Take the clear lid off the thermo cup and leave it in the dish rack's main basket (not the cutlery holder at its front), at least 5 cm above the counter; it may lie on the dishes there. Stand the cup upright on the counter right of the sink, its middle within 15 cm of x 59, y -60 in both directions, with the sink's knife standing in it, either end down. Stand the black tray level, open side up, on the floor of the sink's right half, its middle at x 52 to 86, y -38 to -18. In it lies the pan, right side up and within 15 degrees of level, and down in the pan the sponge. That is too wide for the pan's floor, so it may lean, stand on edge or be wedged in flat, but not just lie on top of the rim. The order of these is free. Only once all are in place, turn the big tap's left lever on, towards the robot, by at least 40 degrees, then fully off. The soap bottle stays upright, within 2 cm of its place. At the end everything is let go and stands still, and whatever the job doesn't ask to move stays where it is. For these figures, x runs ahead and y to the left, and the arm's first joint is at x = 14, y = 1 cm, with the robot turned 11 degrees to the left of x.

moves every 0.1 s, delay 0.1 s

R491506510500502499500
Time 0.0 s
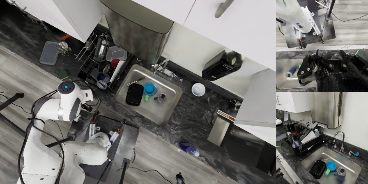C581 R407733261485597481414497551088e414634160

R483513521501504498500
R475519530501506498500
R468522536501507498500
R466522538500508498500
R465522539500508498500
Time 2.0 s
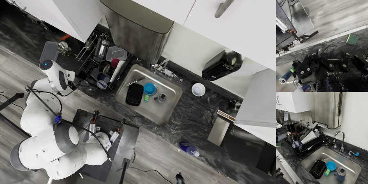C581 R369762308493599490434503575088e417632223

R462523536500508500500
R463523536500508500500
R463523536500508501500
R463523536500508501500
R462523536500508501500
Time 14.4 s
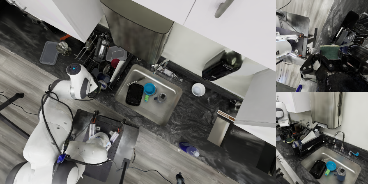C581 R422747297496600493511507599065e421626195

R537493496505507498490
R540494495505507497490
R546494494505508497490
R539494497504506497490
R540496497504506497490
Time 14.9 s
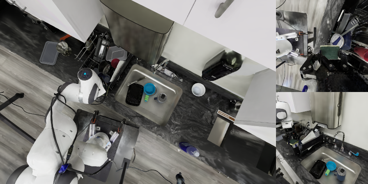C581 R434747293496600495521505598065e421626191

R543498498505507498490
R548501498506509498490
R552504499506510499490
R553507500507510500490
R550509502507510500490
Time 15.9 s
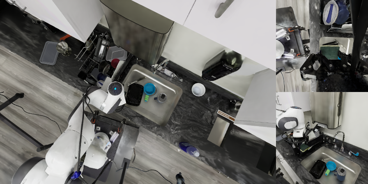C581 R466756288488599510549497587065e426626194

R547529516508512506490
R537521517506508504490
R539521519506508504490
R541522521507509504490
R547526522508510505490
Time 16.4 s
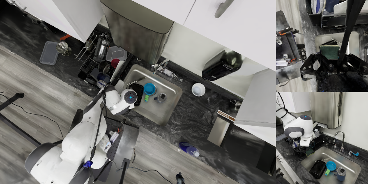C581 R476765289481596522561494579065e433628204

R542522518505508503490
R544525518505508503490
R545526520506509504490
R548529521507510505490
R542524517505507504490
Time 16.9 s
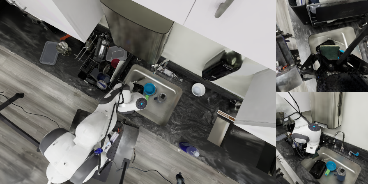C581 R487773291477592532571493571065e440631214

R542526517505507505490
R542526519506508506490
R546529520508510507490
R539524518506507506490
R540527518506507506490
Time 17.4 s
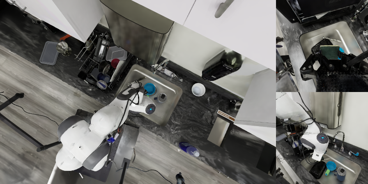C581 R499782293475587542580494560065e449637224

R541528519507508507490
R544531521508510508490
R537526518506507506490
R537530519506506505490
R537532522506507505490
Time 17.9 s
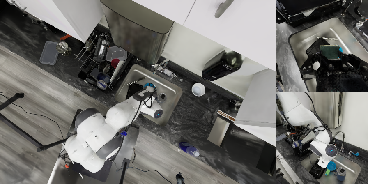C581 R512791295474581553587497548065e461647232

R539535525507508506490
R537541528505506505490
R535545531504504504490
R532547534503503503490
R527549537503501502490
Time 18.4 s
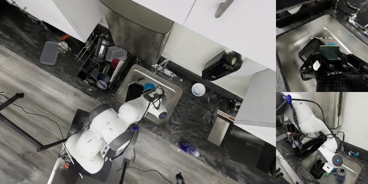C581 R522802301474576560592500540065e471659237

R523548537
R520546535
R516535528
R514532522
R512528518
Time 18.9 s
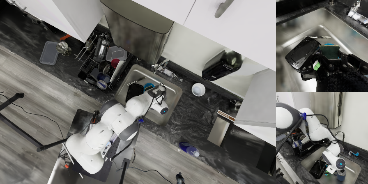C581 R526816310474575561592500540065e478672243

R510526515
R509522513
R507521511
R507519510
R506518509
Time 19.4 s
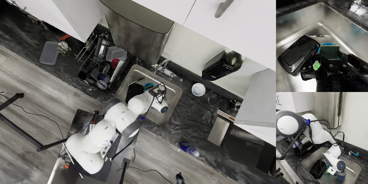C581 R527821312473574561592500540065e479678245

R506517509
R506517508
R506518508
R506518508
R505518508
R505518508
R505518507
R505518507
R505517507
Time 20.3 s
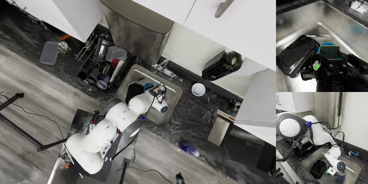C581 R527824313473574562592501539065e480680245

R506517507
R506517507
R506517507
R506517506
R506517506
R506517506
R506517506
R506517506
R506517506
R506517506
R506516506
R506516506
R506516505
R506516505
R506515504
R506514503
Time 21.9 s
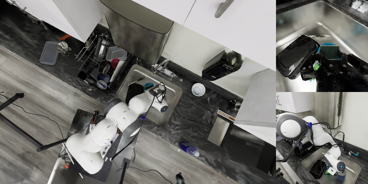C581 R527824314473574562592501540066e480681246

R507513502
R507513502
R507513502
R506512502
R505512501
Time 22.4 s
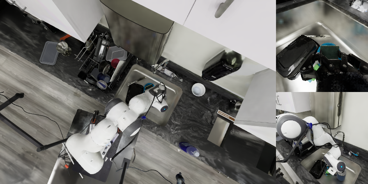C581 R527825314473574562592500540065e481682246

R504509501
R503504501
R502498502
R501494502
R499494501
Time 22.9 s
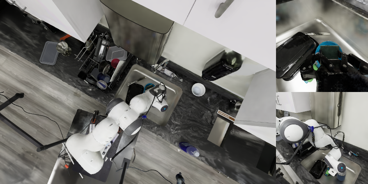C581 R529829315473574562592500540065e482686246

R498495499
R497495499
R497495499
R497495499
R497496498
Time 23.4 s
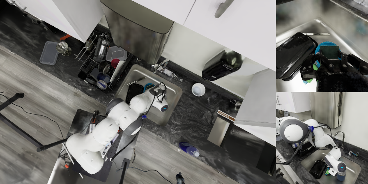C581 R529829315474574562592499540065e482685246

R497497497
R497498497
R497499497
R497500498
R498500498499500501519
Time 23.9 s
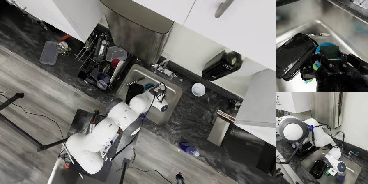C581 R529828315474574562592499540065e481684246

R499500498499500500519
R500499498499500500519
R500499499499500500513
R507481485500499500505
R513464471
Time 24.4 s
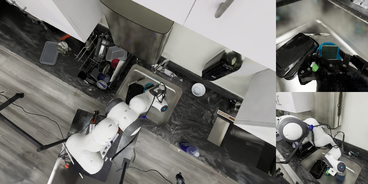C581 R528827314474574561592500540085e481683246

R513466473
R508472480
R501484490
R496494496
R495500499
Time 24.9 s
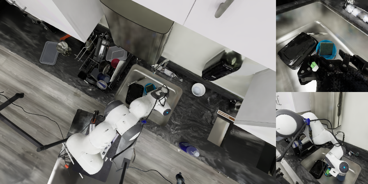C581 R533818307476575561592498539085e481676242

R496501501
hold
hold
R503501500
R503501501
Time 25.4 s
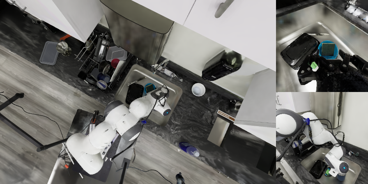C581 R531818307473574561592500540085e481675242

R503501502
R502501502
R502501503
R502502502
R502502502
R502502501
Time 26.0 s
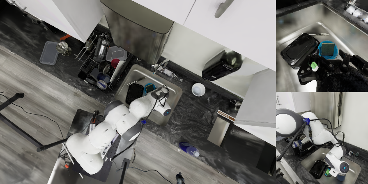C581 R531818307473574561591500541085e481675242

R501503500
R501503500
R500502500
hold
R504483492495496496500
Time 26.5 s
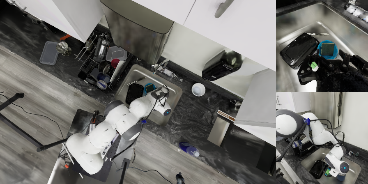C581 R531819307473574561591500540085e480675242

R508465484490491492500
R511448478487487489500
R511435476486486487500
R508437472486486486494
R505445468486485486494
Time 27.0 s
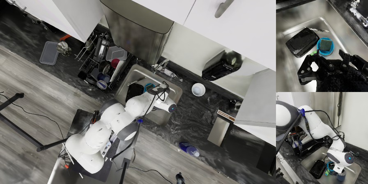C581 R538808302474584547584497554084e476669243

R505459465485485486485
R507471464485485486490
R510481465485485486479
R512487466486485486488
R507492476490489490489
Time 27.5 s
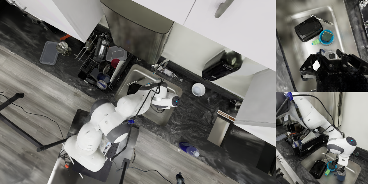C581 R544794291482595524571496571062e467660243

R506493478492490491486
R506493479492490491487
R508494479492490491489
R503495484495493493500
R502496487496494494487
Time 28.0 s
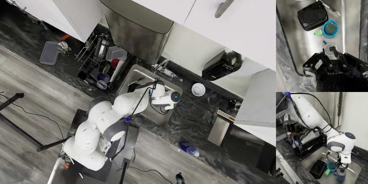C581 R550792284491599508560499580043e464659245

R501496487496494495487
R502496487496494495489
R502497488497494495500
R502498488497494495500
R501499488497494495500
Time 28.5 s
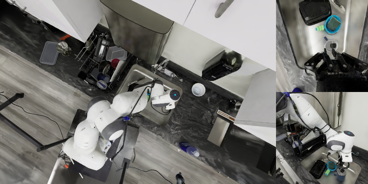C581 R552791280496600502555500583030e463659246

R500499489497494495500
R499499492498495496500
R497500494499496498500
R496500495500497498500
R496501495
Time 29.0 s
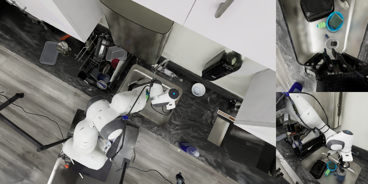C581 R553791279499600499552502585030e462658246

R496501495
R496501495
R496500496
R496499498
R496497500
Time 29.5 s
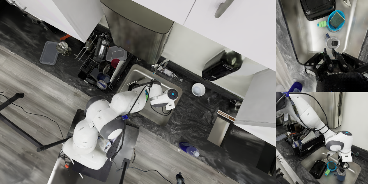C581 R553792278500600498551501586030e461658246

R497496501
R498496501
R499497501
hold
hold
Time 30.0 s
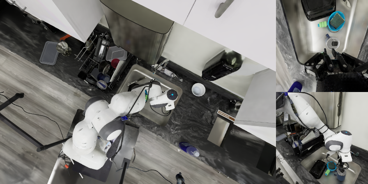C581 R553791278500600499550500586030e461657245

hold
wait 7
R499516501500502501500
R497530502500504501500
R495542502500505500500
R498537502500505499500
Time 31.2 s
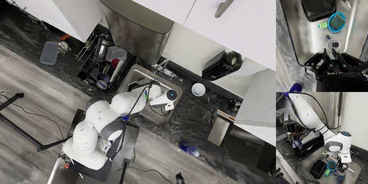C581 R551795278499600500551501586030e462659246

R500536502500505499500
R502532503500504499500
R504528504501504499500
R506522505501504499500
R507519506501503499500
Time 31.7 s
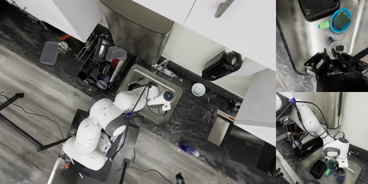C581 R549806277499600499553502585030e465664249

R508517506
R508517506
R507516506
R507516506
R507516505
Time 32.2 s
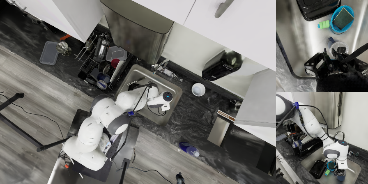C581 R549811277499600499554502584030e466667250

R507516505
R507513505
R507511505
R507511505
R507511505
R507511505
R506511504
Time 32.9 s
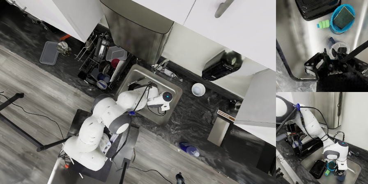C581 R549812277499600499554501584030e467668250

R505511503
R503510501
R501510499
R500510497
R499510496
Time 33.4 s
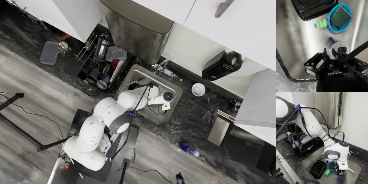C581 R551812279500600501555499583030e468669251

R498510496
R498510496
R498510496
R498510496
R498510496
R498510496
R502504500
R506499504
R506502503
R503505501
R501506499
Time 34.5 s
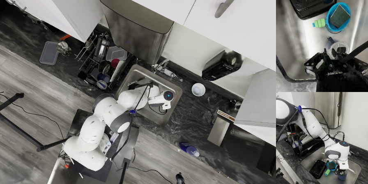C581 R553814280501600500554499584030e468671251

R500501499
R498498499
R497498498
R497498498
R497498498
R497498498
R497498498
